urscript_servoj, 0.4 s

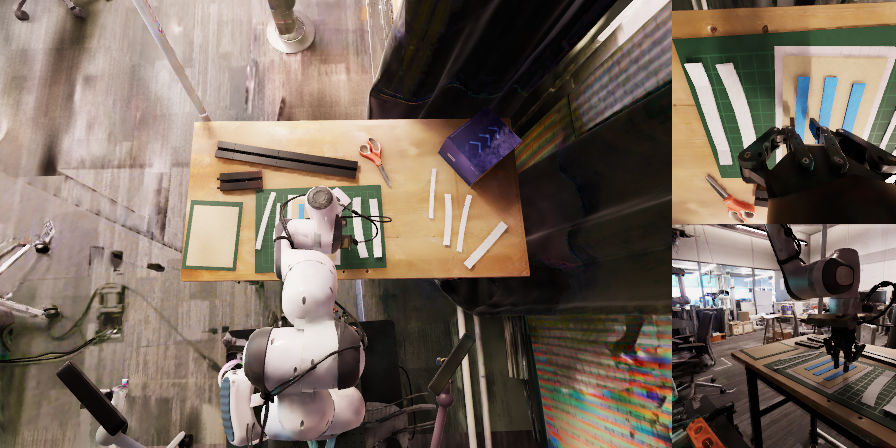R joints 5 13 -9 -133 -1 146 0, 524 -37 30, 0 0 -100, 4 100 0, 26. Camera 225 -60 1308, 24 -1 -97, -3 -100 0
servoj([0.0946, 0.2311, -0.1583, -2.3130, -0.0120, 2.5484, -0.0057])
rq_move(180)

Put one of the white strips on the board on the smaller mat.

servoj([0.0852, 0.1869, -0.1710, -2.3018, -0.0193, 2.4928, -0.0254])
rq_move(127)
